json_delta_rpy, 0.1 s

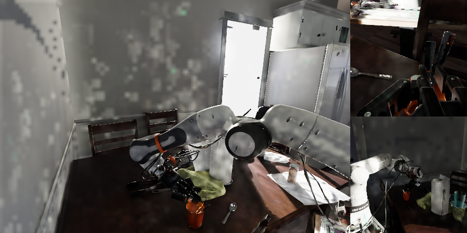R 482 54 123, -93 -7 -37, -8 100 0, 19. Camera 200 573 604, 59 -77 -23, -79 -61 1

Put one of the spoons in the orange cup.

{"arm": {"position": {"x": 0.5, "y": -0.1, "z": 2.9}, "grip": 0.36}}
